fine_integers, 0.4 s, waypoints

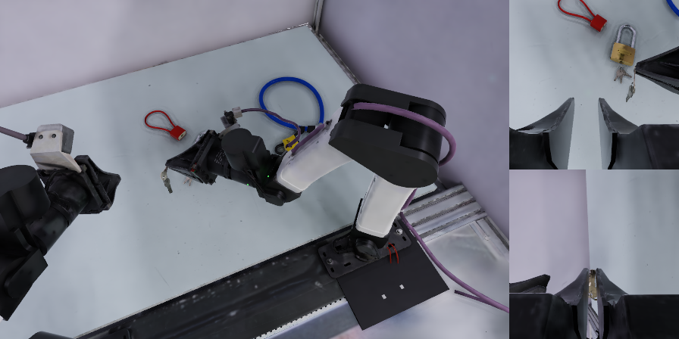R 294 21 125, 75 63 -21, -4 -27 -96, 6. L 267 143 186, 81 -44 -39, -41 -90 16, 22. Camera -111 -10 700, 48 -18 -86, -37 -93 -1
29431,2120,12536,-17328,6221,-7498,637,26696,14261,18557,23235,-3786,14713,2233

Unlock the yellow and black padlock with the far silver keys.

31056,2073,15707,-15108,7222,-7610,0,27752,10335,20047,21832,-5372,14374,2206
